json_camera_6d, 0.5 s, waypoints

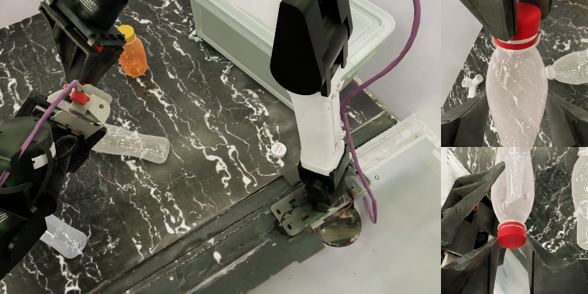R -219 -105 580, -64 65 41, 33 -25 91, 30. L -275 -40 616, -11 -68 73, 74 44 52, 60. Camera 705, 0 -47 -88
{"right": {"position": [-0.219, -0.105, 0.580], "rotation": [-0.693, -0.719, 0.053, 0.327, -0.248, 0.912], "gripper": 0.030}, "left": {"position": [-0.275, -0.040, 0.616], "rotation": [0.668, -0.595, -0.448, 0.736, 0.436, 0.519], "gripper": 0.060}}

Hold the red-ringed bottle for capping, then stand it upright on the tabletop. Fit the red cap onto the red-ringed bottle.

{"right": {"position": [-0.218, -0.104, 0.585], "rotation": [-0.072, -0.531, 0.845, 0.769, 0.510, 0.386], "gripper": 0.025}, "left": {"position": [-0.275, -0.041, 0.614], "rotation": [0.668, -0.587, -0.457, 0.737, 0.436, 0.516], "gripper": 0.055}}
